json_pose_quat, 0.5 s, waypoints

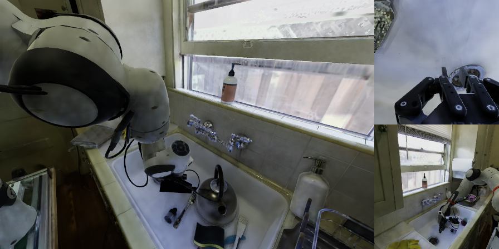R 526 -17 -130, 10 35 -93, -78 61 15, 29. Camera 236 -464 501, 58 67 -46, 76 -65 2
{"arm": {"position": [0.526, -0.017, -0.130], "rotation": [0.123, -0.420, 0.888, 0.140], "gripper": 0.029}}

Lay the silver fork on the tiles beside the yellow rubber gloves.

{"arm": {"position": [0.505, -0.150, -0.081], "rotation": [0.004, -0.169, 0.986, 0.006]}}
